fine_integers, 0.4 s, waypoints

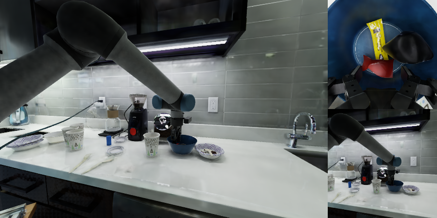R 714 211 44, -1 0 -100, -82 -57 1, 70. Camera 307 -313 310, 52 85 -10, 85 -52 0
71441,21060,4352,27819,-14520,-84,7004

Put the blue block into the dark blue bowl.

67280,22728,13120,27817,-14521,-87,5802
